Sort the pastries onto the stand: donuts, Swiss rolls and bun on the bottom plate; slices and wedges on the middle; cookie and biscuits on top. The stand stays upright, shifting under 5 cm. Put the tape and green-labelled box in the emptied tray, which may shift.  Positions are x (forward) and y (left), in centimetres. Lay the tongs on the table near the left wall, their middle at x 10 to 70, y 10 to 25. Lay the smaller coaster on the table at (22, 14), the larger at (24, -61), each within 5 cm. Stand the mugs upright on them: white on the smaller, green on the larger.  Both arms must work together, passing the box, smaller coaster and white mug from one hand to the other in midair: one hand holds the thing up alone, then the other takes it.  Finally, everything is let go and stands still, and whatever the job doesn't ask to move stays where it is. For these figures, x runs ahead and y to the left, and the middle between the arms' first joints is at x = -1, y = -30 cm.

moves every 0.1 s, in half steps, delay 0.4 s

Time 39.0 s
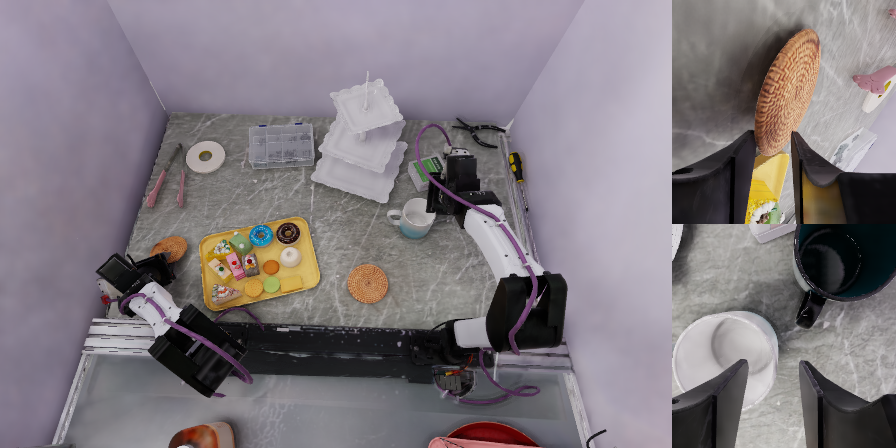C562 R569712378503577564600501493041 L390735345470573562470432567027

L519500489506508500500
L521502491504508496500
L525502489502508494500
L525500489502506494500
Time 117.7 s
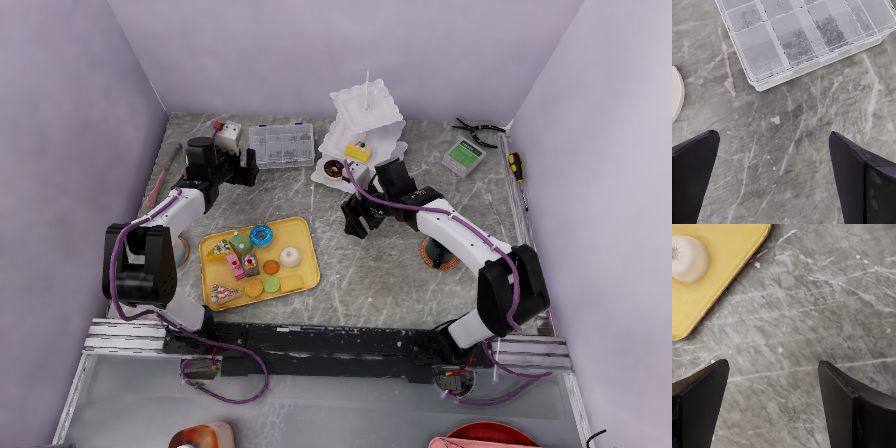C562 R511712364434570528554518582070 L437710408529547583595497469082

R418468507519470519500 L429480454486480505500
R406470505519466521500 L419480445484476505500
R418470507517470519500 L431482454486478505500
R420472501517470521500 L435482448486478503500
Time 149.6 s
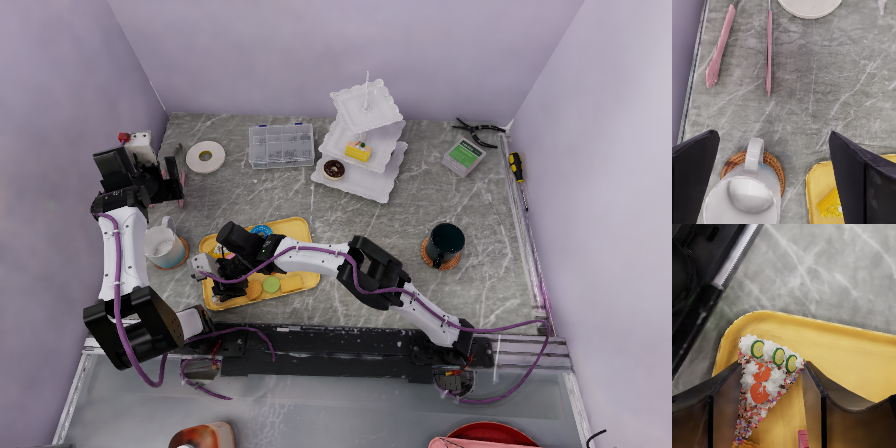C562 R426734323424555464458502591044 L394695380491563577599499512082

R537414524
R525426521502500508490
R517444511500500508490
R510458505500498508490
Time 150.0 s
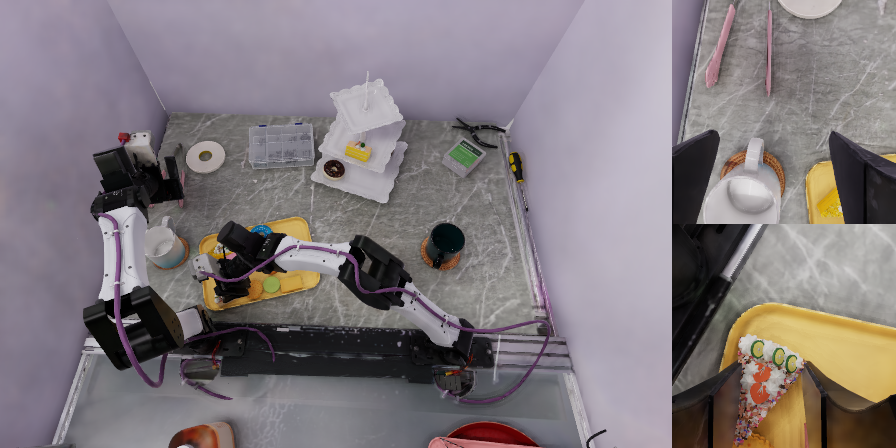C562 R429733323427557462457504590044 L394695380491563577599499512082

R510464501500498506490
R508462502500498508490
R508462502500498508490
R506462504500498508490
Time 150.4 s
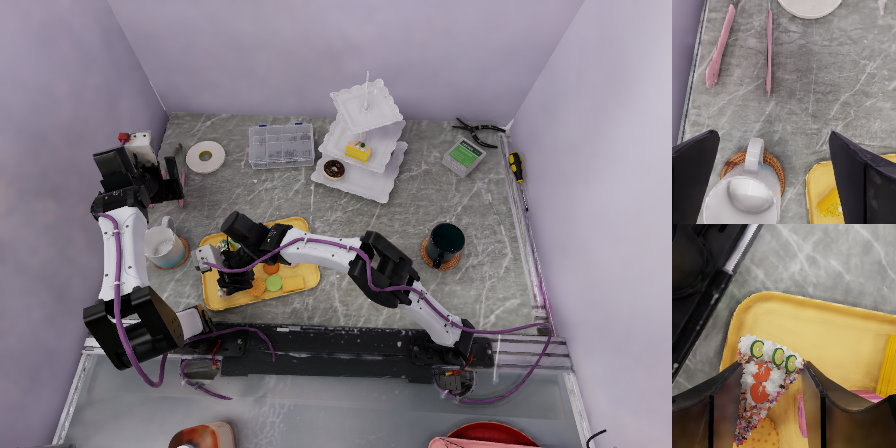C562 R431728326426557464458503591043 L394695380491563577599499512082

R500468506502500508490
R498482506
hold
R498508500
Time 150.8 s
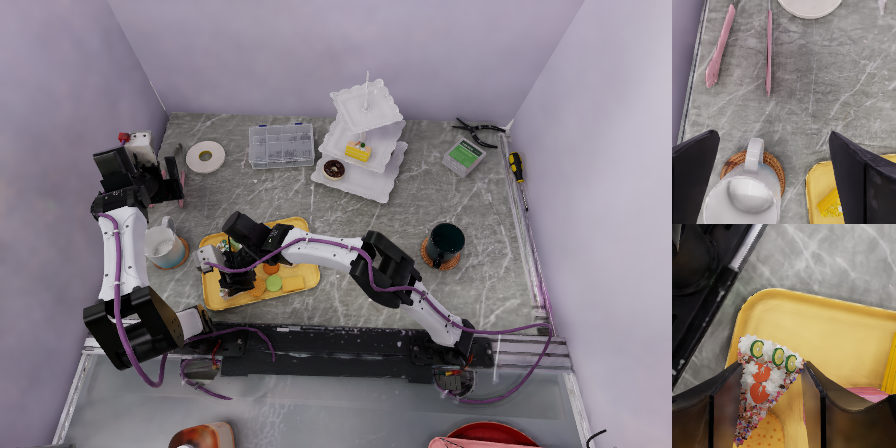C562 R433726325426556463457503590043 L394695380491563577599499512082

R498510500
R496508500
R498508500
R498508500
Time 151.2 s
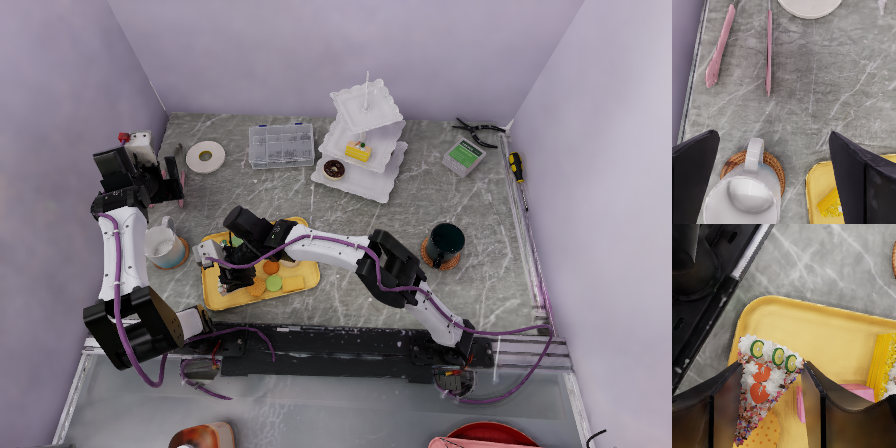C562 R433722326425555463457502590043 L394695380491563577599499512082

R500510500
R500508500
R500508500
R500508500
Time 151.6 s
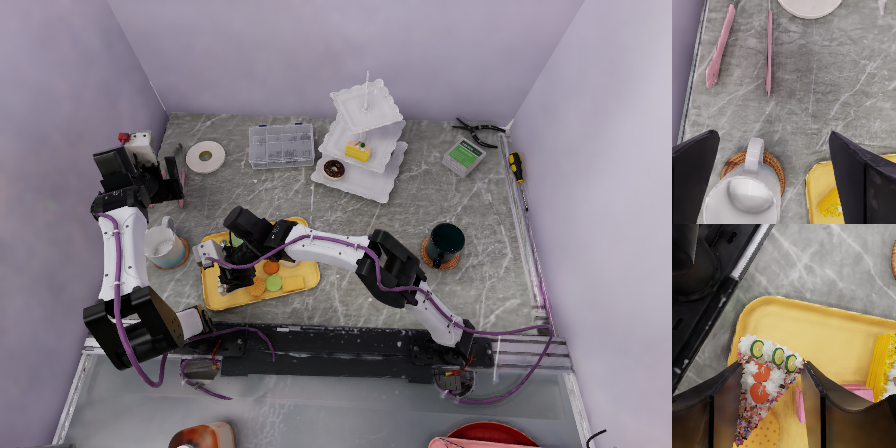C562 R432722326424554464457501590043 L394695380491563577599499512082

R508496508500508498490
R517482517500516496490
R537456544500530500490
R550418571502542504490
R551396591507548512490
R544392604509548518490
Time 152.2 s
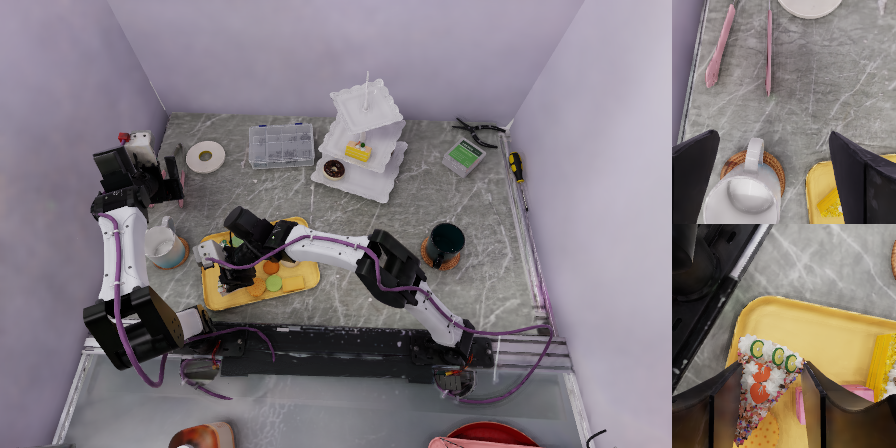C562 R433725326425555464458502591043 L394695380491563577599499512082

R538412598509544518490
R528448570505534510490
R532462566502534508490
R536458568502534508490
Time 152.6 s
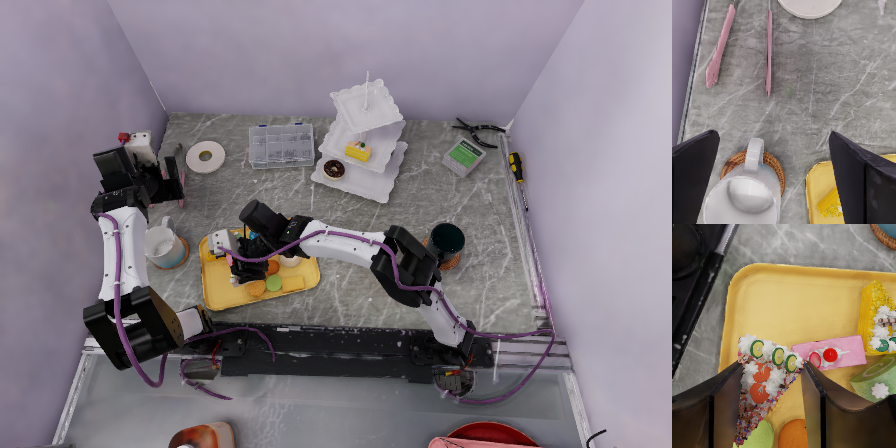C562 R442716335419555478474500597043 L394695380491563577599499512082

R547446577505538512490
R536438572507532514490
R538436574509534516490
R542442572509534518490
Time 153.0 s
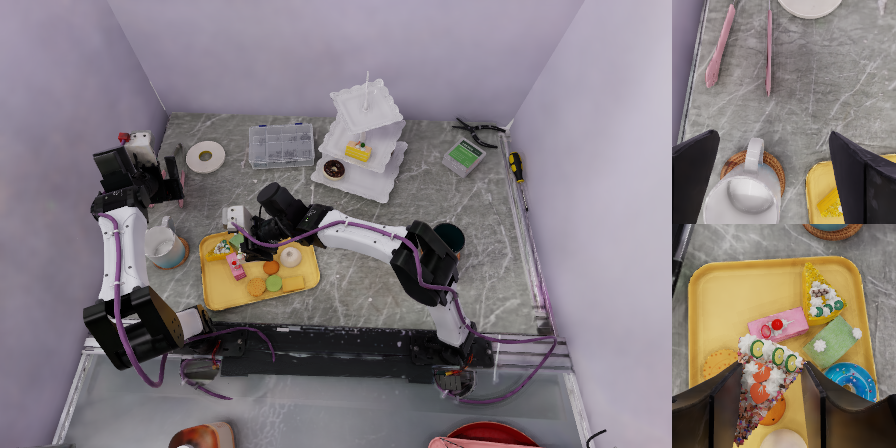C562 R448713344416553490488499599043 L394695380491563577599499512082

R552450575507538516490
R544454568507532514490
R546450571509534516490
R550450569509534518490
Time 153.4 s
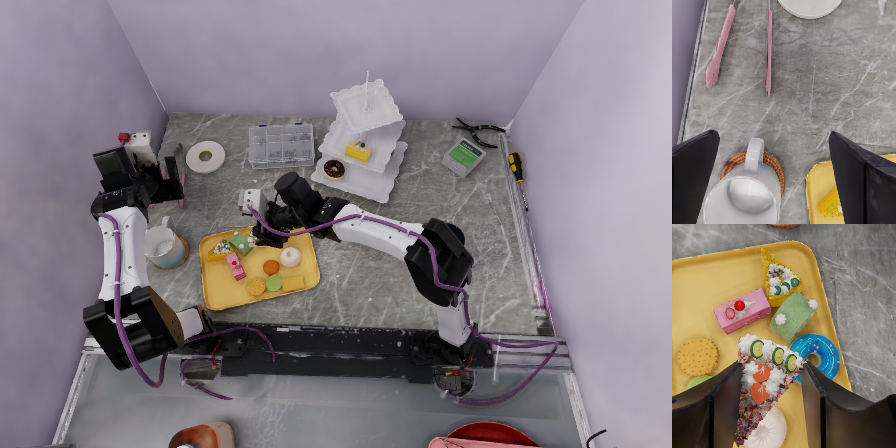C562 R454707354413549504502496600043 L394695380491563577599499512082

R562454571509538518490
R550454561509532516490
R552450563509534516490
R556452561509534516490
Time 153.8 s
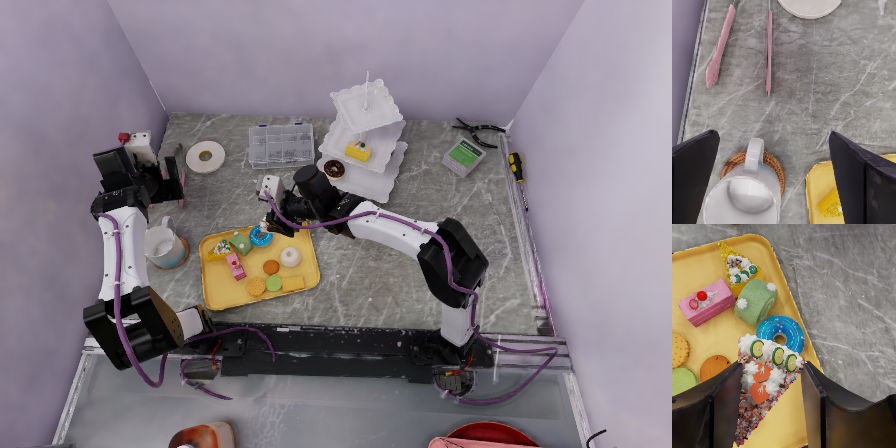C562 R462705362412545516515494599043 L394695380491563577599499512082

R570456566507538516490
R560460559507534514490
R560456559507534514490
R561456557507534514490
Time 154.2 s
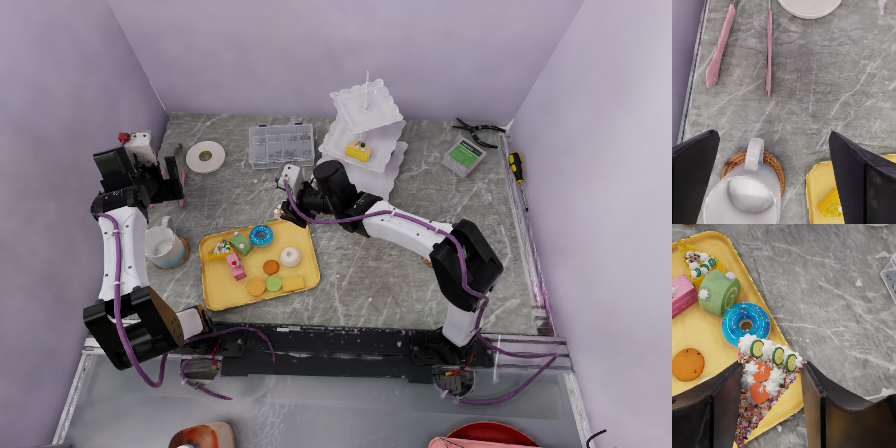C562 R471703369413541529529493596043 L394695380491563577599499512082

R574458562507538514490
R561460555507534512490
R565458554507536514490
R565456552507536514490
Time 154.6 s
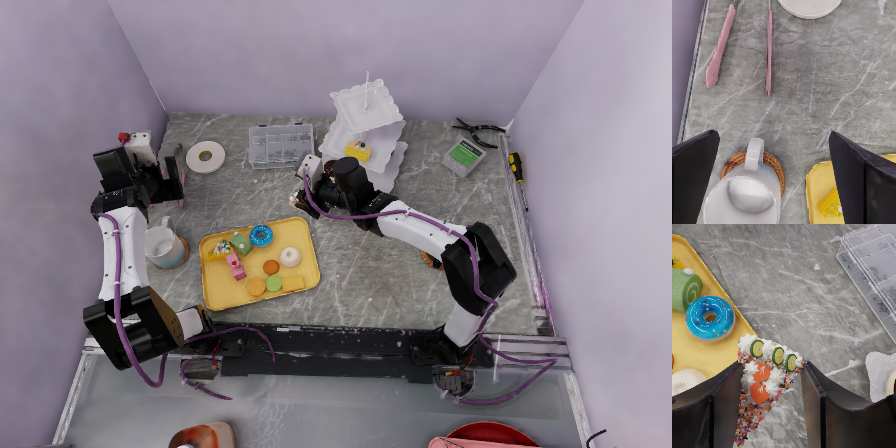C562 R480701376417538541542493591043 L394695380491563577599499512082

R579458557507540514490
R565458550507534514490
R569456550507536514490
R573458544507536514490
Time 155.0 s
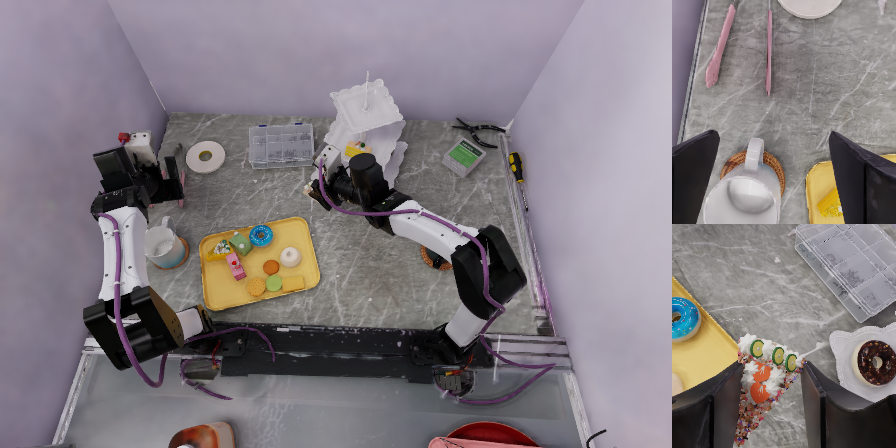C562 R490699383422535552554493584043 L394695380491563577599499512082

R585458547507540516490
R571460542507534514490
R572458540509534516490
R574458536509534516490
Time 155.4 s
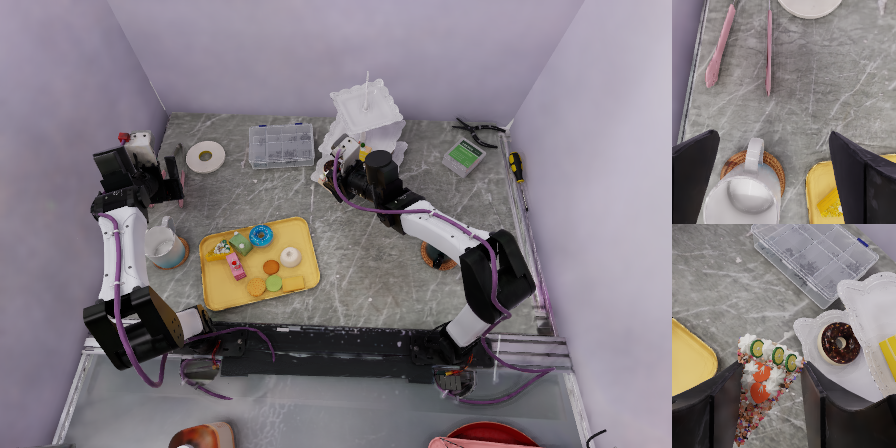C562 R499696389429531563565494576043 L394695380491563577599499512082

R590460537509540516490
R574460534509534514490
R576456532511534515490
R578458528511534515490
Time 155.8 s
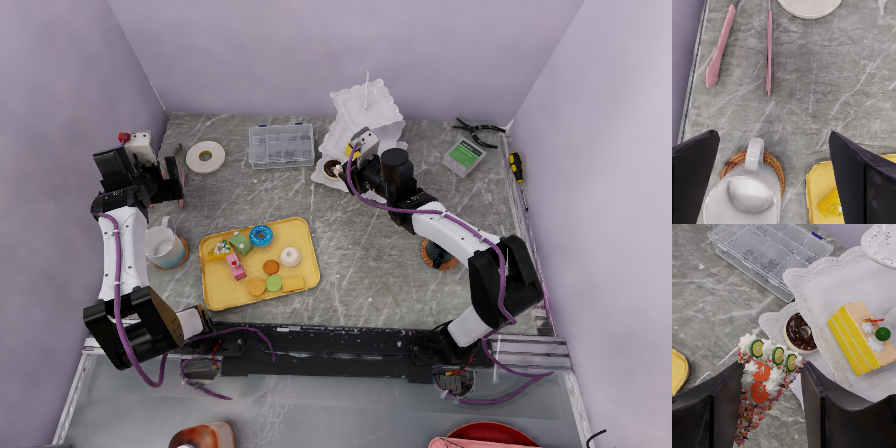C562 R510694393438528573575496566043 L394695380491563577599499512082

R594460527511538515490
R598458536511542515490
R595458541513540515490
R559468553511530513490
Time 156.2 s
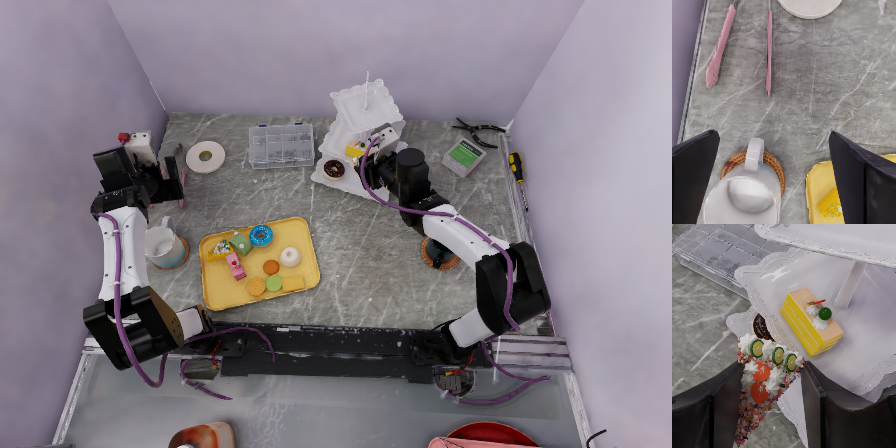C562 R521692396447524581584497555043 L394695380491563577599499512082

R534478560509522510490
R504486572506514508490
R489488585506512506490
R487480583508510508490
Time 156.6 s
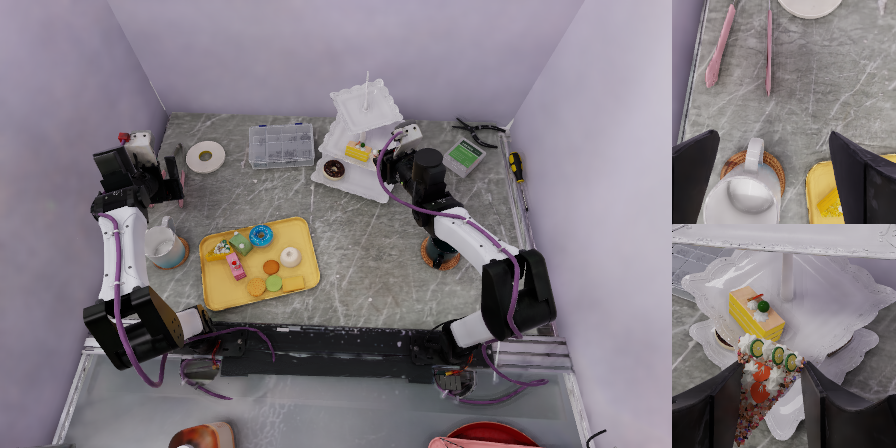C562 R534689401460519590591499541043 L394695380491563577599499512082

R488476575512510507490
R492482561513510509490
R495490550512508507490
R498488538510508507490
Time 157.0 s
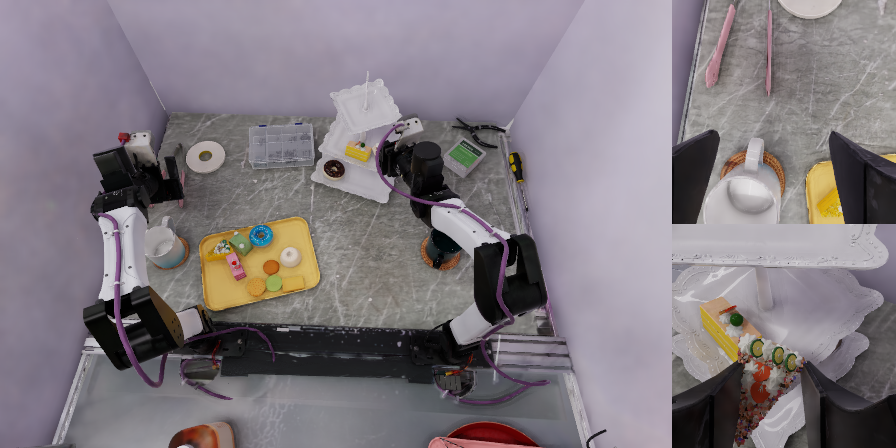C562 R533693410463521590592500538043 L394695380491563577599499512082

R502484534510508507490
R500482530510508507490
R500488530508508508490
R500494528506508506490
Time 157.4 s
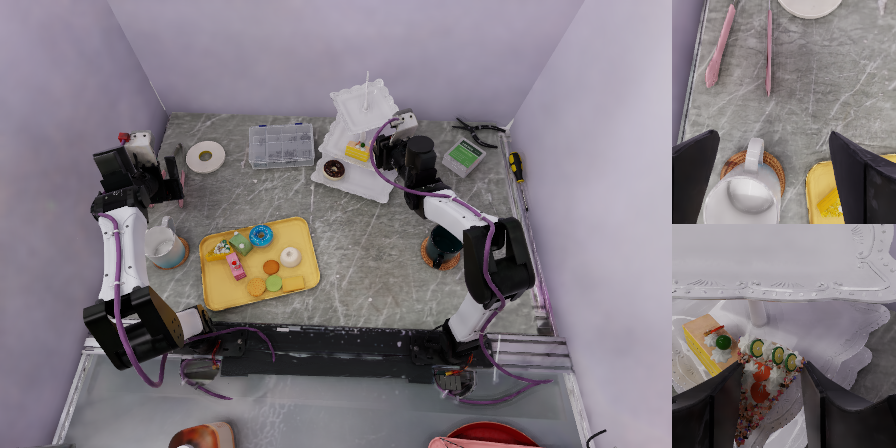C562 R531696415463520591593500538043 L394695380491563577599499512082

R504494526504508506490
R503498524504508506490
R503502524502508504490
R501502522502508504490
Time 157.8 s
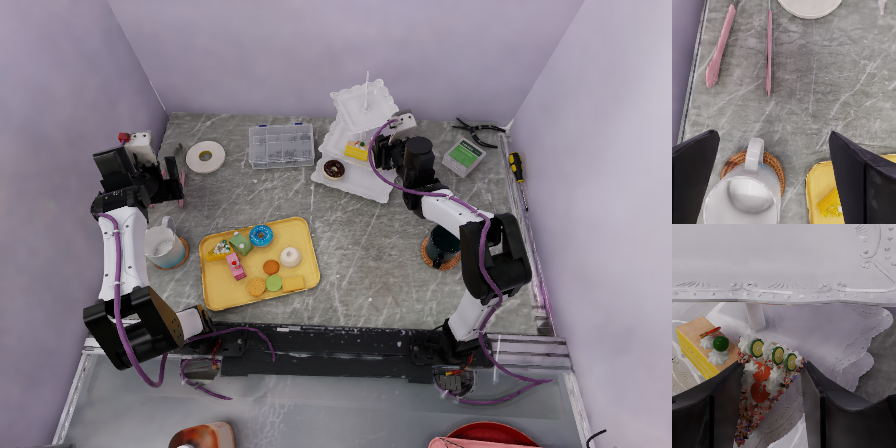C562 R531697416463518591593500538043 L394695380491563577599499512082

R503502520500508504490
R505500520500508504490
R503500518500508504490
R503498518500508504490
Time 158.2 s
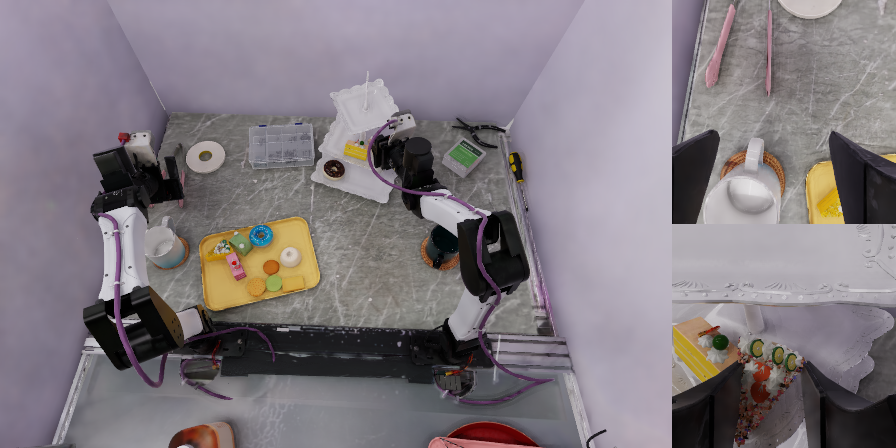C562 R531697417463517591593500537043 L394695380491563577599499512082

R503498518500508504517
R503498516500506504517
R503496512500504502514
R500490506
R500486504
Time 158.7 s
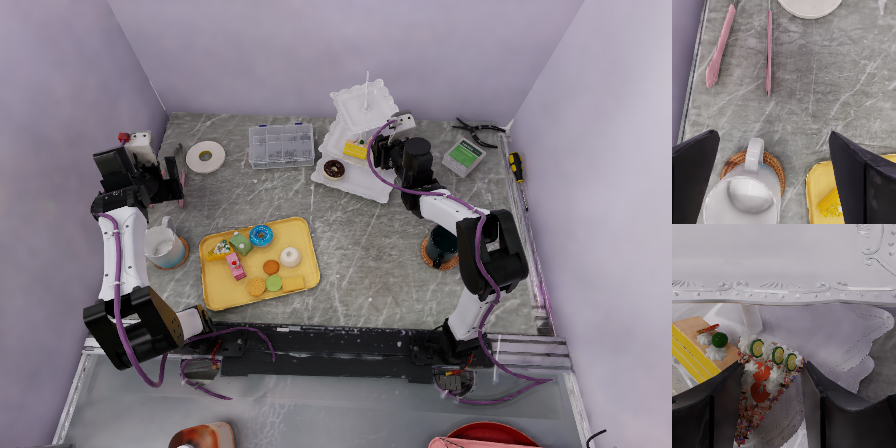C562 R531698418464517592593500536044 L394695380491563577599499512082

R500490500
R500496498
hold
hold
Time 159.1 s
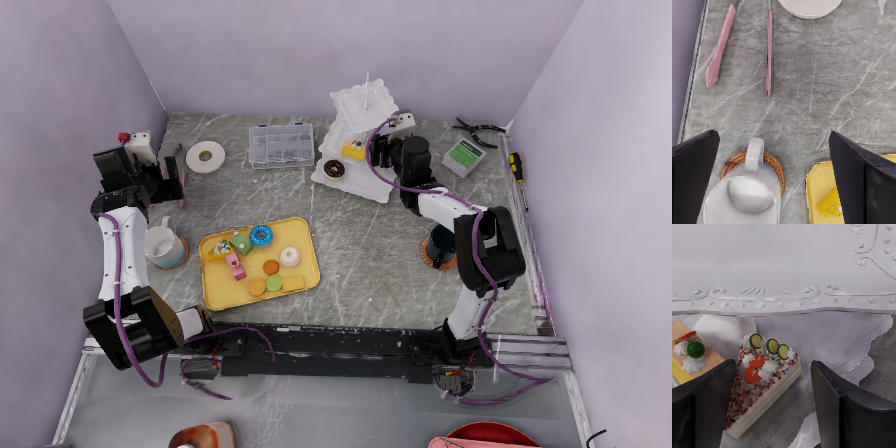C562 R531698419466517593594501534059 L394695380491563577599499512082

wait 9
R500496498
R500496500
R502494496
R504492494498500500500
R505480488
R507468482
R508454473
R512448465
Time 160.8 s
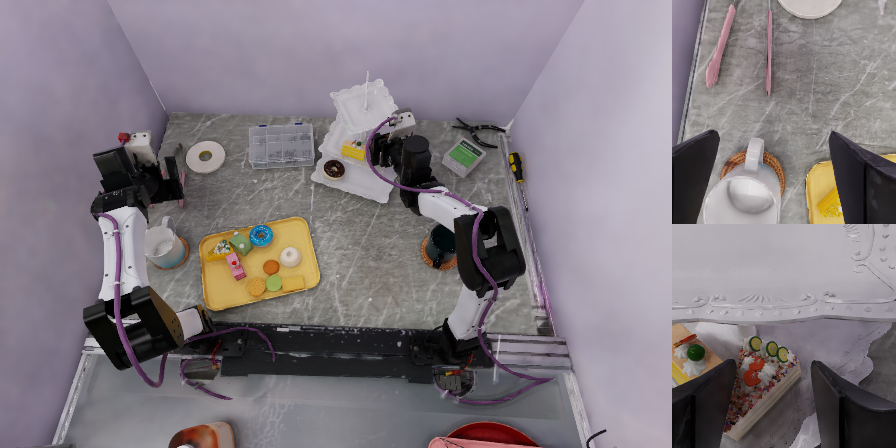C562 R531698419466517592594501534059 L394695380491563577599499512082

R517458449
R524474436500500500500
R519504421496498498500
R513530413492494494500
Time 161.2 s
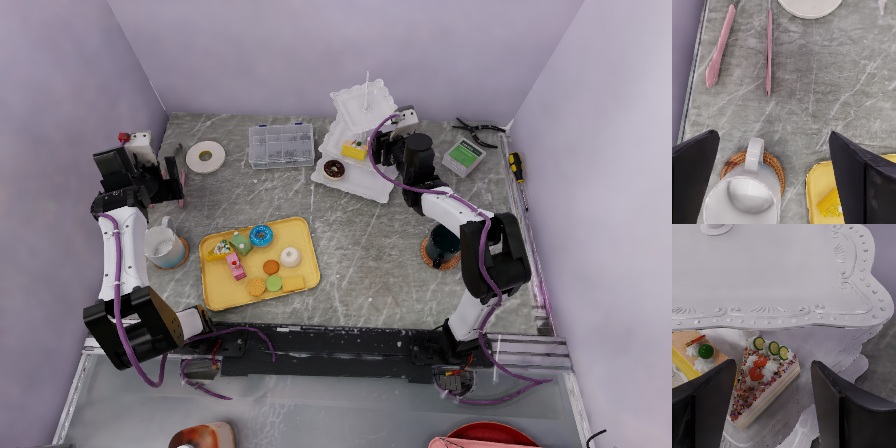C562 R532691416466516593594501534059 L394695380491563577599499512082

R487548417488488493500
R467558420486482493500
R456556436488480493500
R440564439486476493509
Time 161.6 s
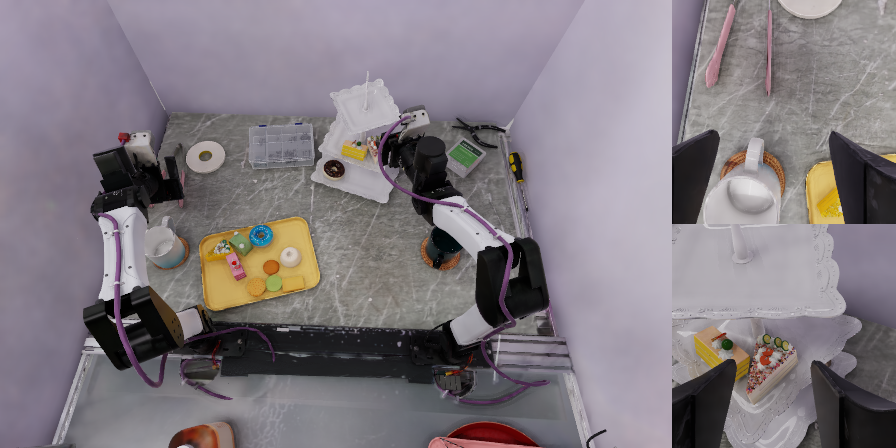C562 R535683406466513593594501534059 L394695380491563577599499512082

R437568444485474491509
R428570438485472491506
R445558451488478493500
R445556449487478491505
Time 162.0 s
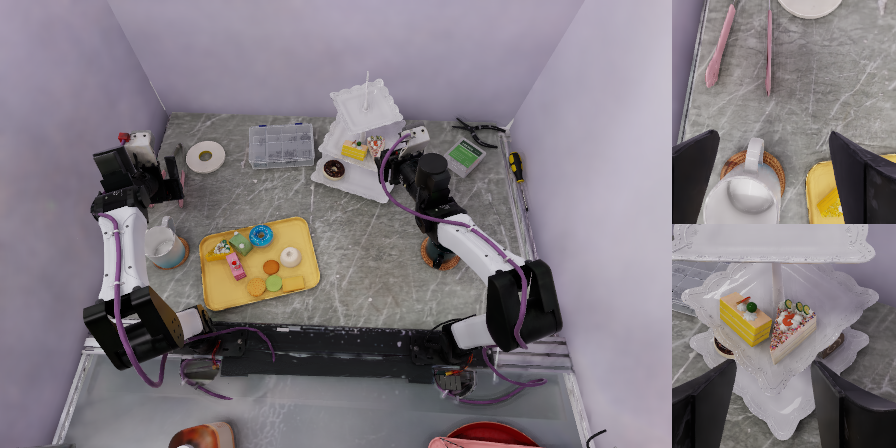C562 R532687396460516590592501540061 L394695380491563577599499512082

R445556447489478491505
R436564438487474489500
R430570432487472485505
R432570432489472483505
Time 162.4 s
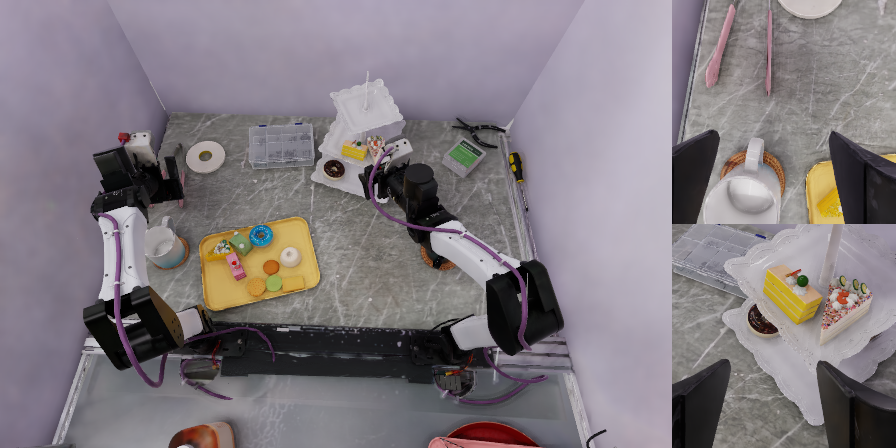C562 R523692390451521585587502549068 L394695380491563577599499512082

R432570434491472482500
R432576434491472480500
R434582436489472481500
R432586438489470481500
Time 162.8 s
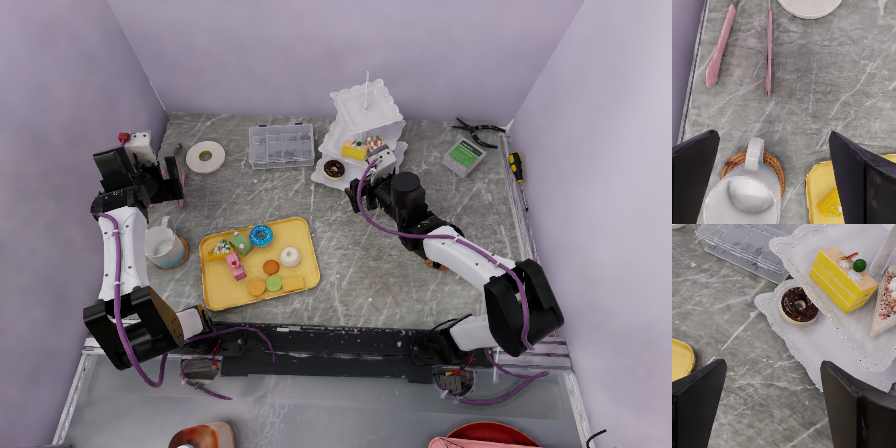C562 R513697382442526578580501559076 L394695380491563577599499512082

R453582453489478483500
R451580451489476485505
R447576447489472487505
R434580438489466487500
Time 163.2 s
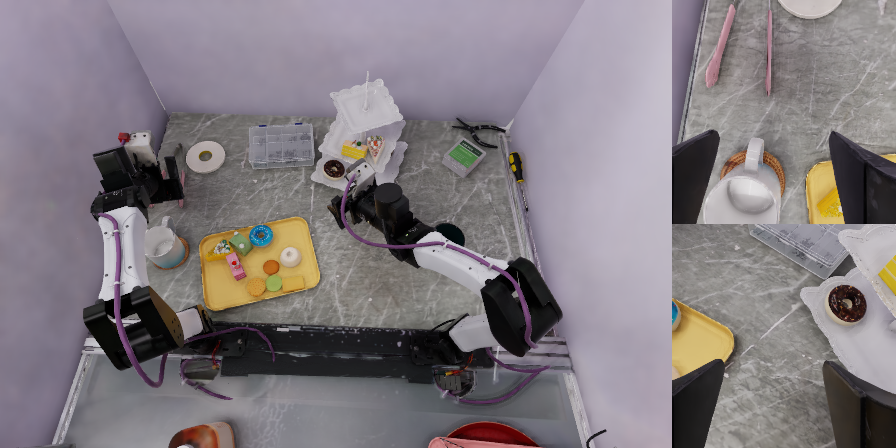C562 R502701373434530569572498570076 L394695380491563577599499512082

R447570447491470488500
R447564447493470490500
R443558447496470494500
R434560440496466494500
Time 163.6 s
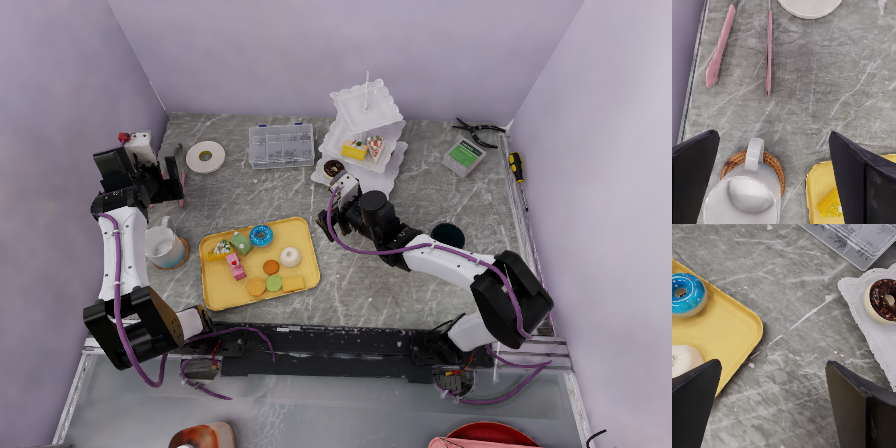C562 R494708367428536560563498577081 L394695380491563577599499512082

R445554449496472494500
R455546455496474494500
R462536464498478498500
R462534464500480498500
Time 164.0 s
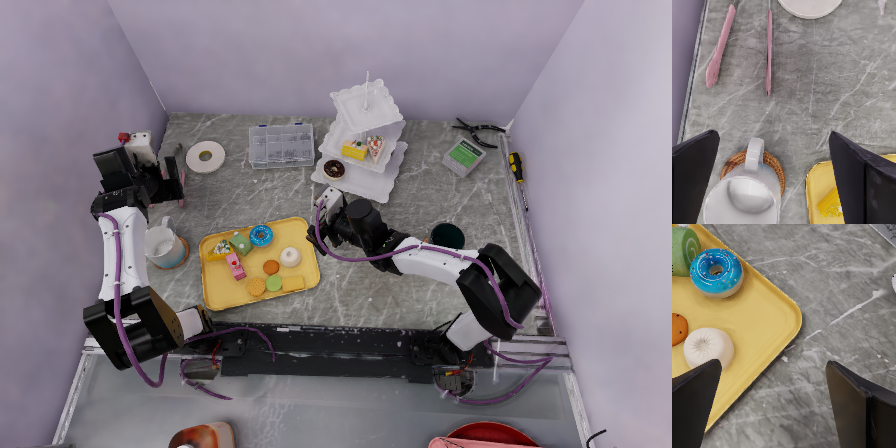C562 R487715360423540549553499585081 L394695380491563577599499512082

R462534466500480498500
R466530470500482498500
R471524476500484498500
R475522479500486498500
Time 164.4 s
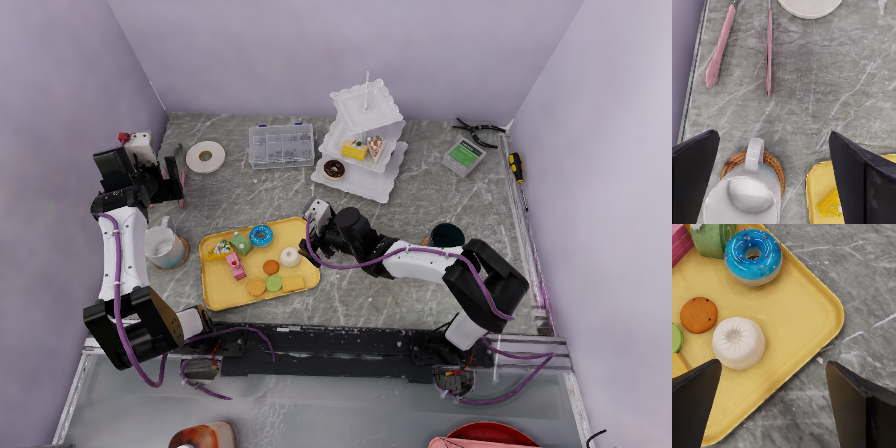C562 R482720354420543541546501589081 L394695380491563577599499512082

R475520479500486498500
R473520480500488500500
R473520480500488498500
R475520481500488500500
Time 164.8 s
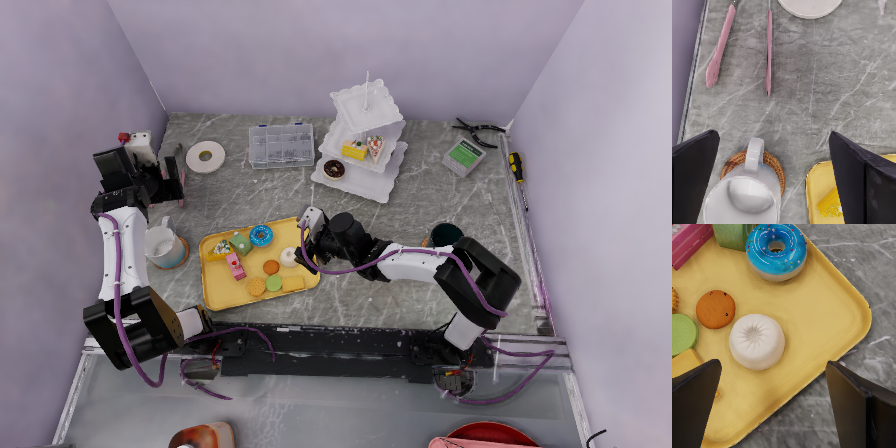C562 R480723351418545536541501591081 L394695380491563577599499512082

R479514487502490500500
R481512491502492500500
R484510493502492500500
R484510493502492500500
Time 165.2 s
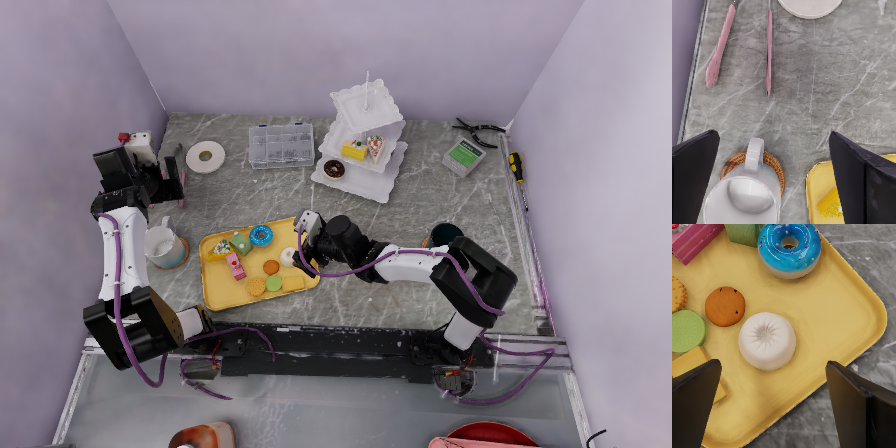C562 R478725349418546534539502592081 L394695380491563577599499512082

R484510493502492500500
R484510493502492500500
R486510495502494500500
R492506494
R496498498
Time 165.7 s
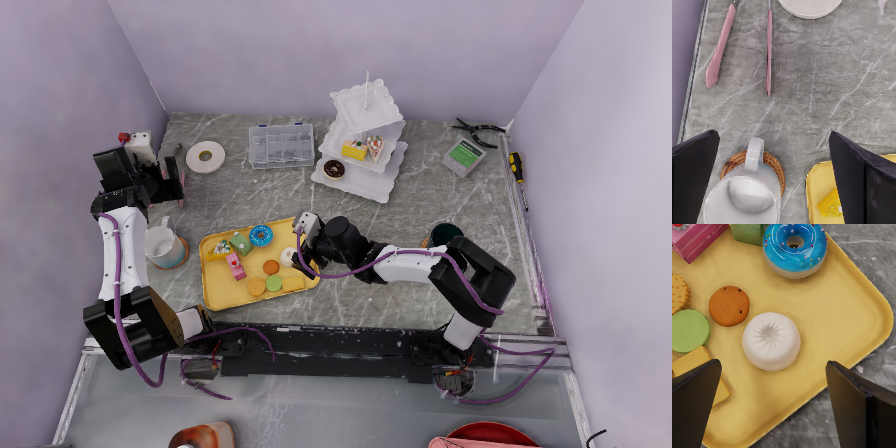C562 R478725349418546533538502592081 L394695380491563577599499512082

R498496500
hold
hold
hold
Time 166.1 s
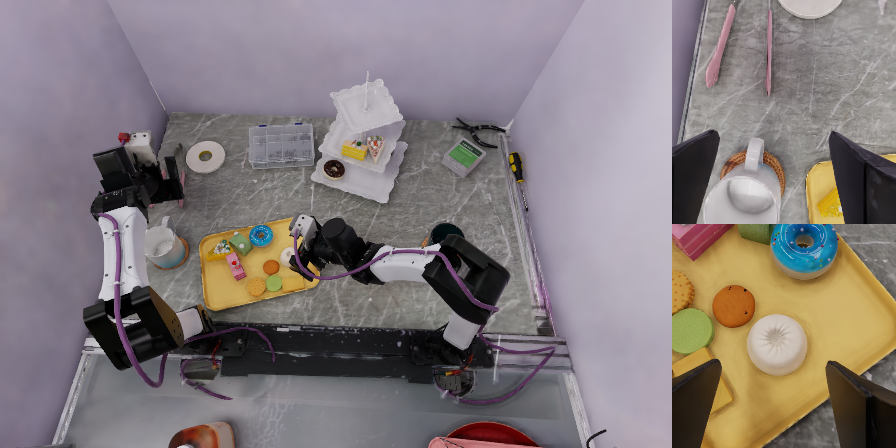C562 R476726348417546531535501594081 L394695380491563577599499512082

hold
R496502504
R490504507500500502500
R481514511
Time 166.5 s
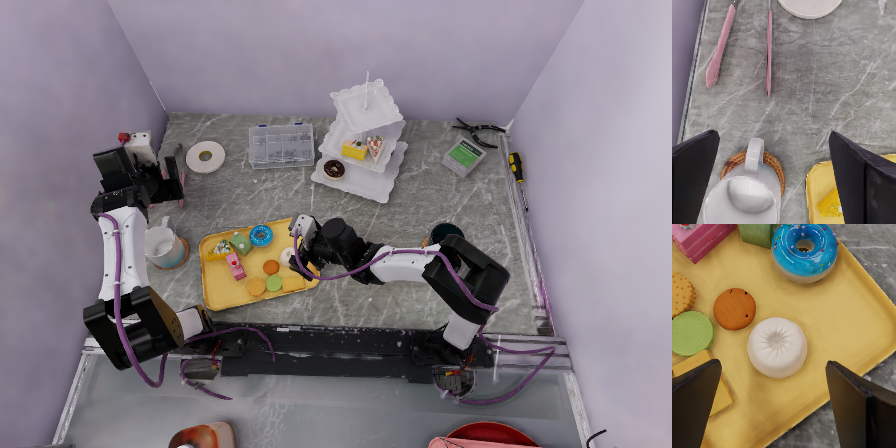C562 R476726348417546531535501594081 L394695380491563577599499512082

R475528511
R480526507
R484526505
R486520505
R484518509
R488518507
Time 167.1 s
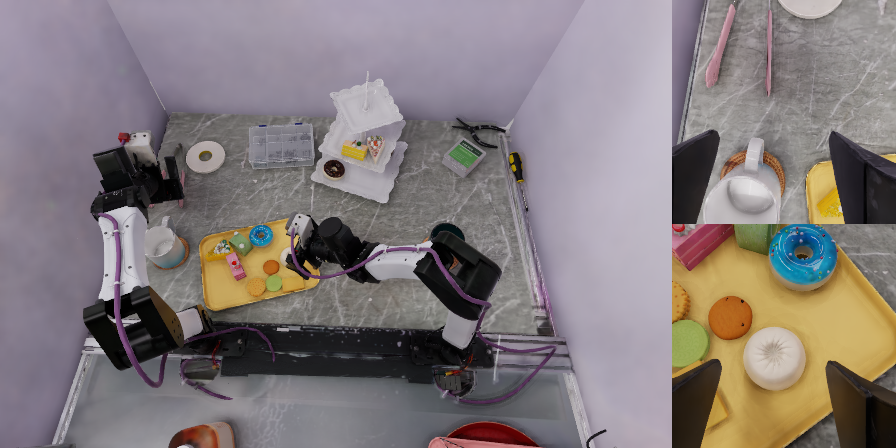C562 R473729349416546531535501594081 L394695380491563577599499512082

R490516505
R492514504
R492516504
R494514506
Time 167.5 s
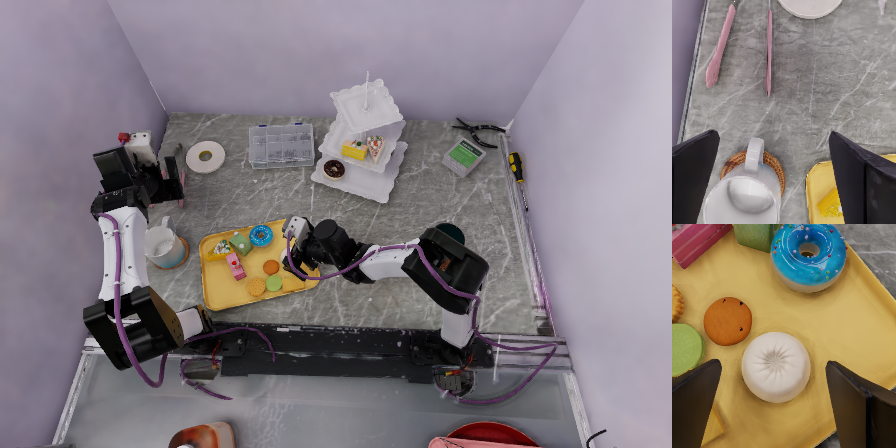C562 R471733350416545530534501594081 L394695380491563577599499512082

R496514504
R498512504498504498500
R498508504
R500508504
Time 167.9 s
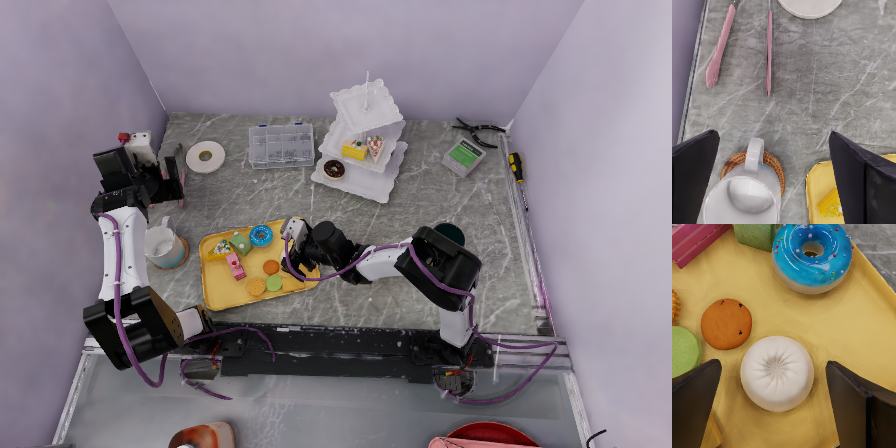C562 R470735350416545530534501594081 L394695380491563577599499512082

R502508504
R504510504496504498500
R504510504496504498500
R504510502
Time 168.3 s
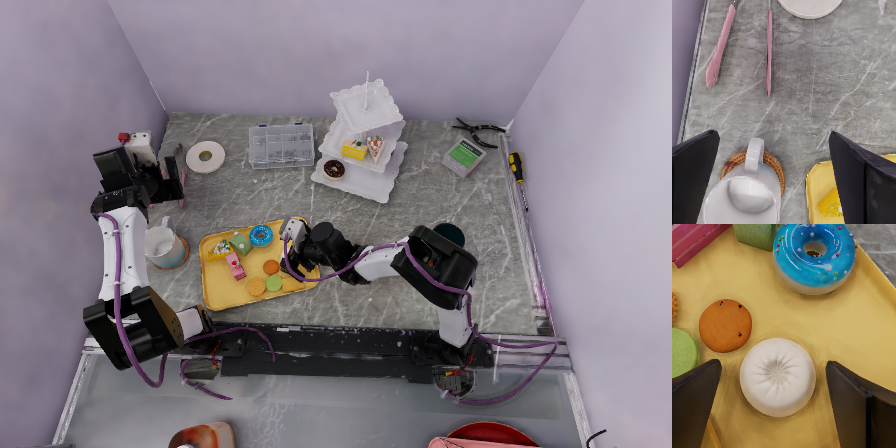C562 R469735350416545530533500594081 L394695380491563577599499512082

R504508502
R504506502
R504504504
R504504502
R502504502
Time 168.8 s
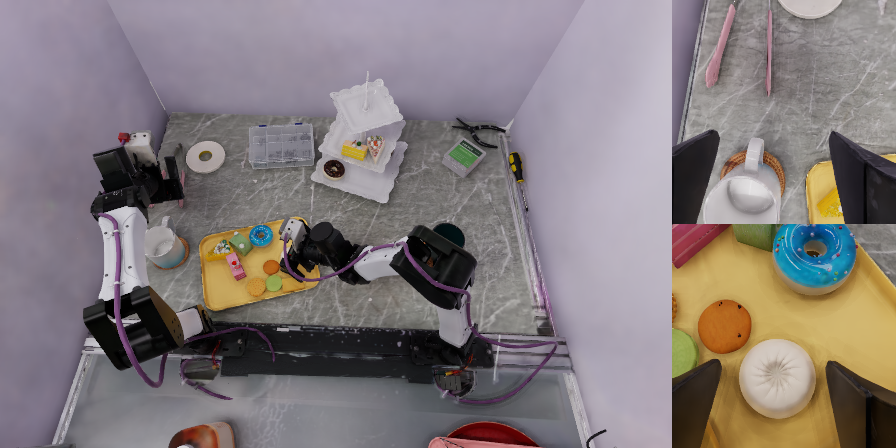C562 R469736350416545530533501594081 L394695380491563577599499512082

R502502502
hold
hold
hold
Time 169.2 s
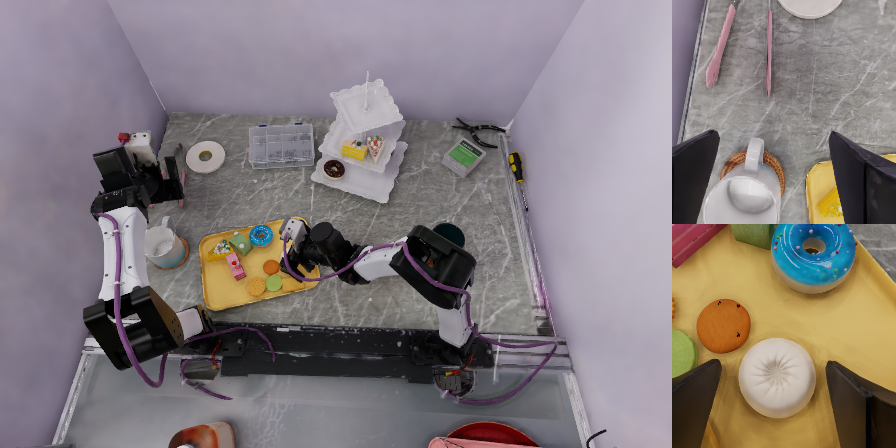C562 R469736350416545530535502594081 L394695380491563577599499512082

R502502500500500498463
R502500500500500500463
R502502500500500498474
R502500500500500500491
R502500500500500500492
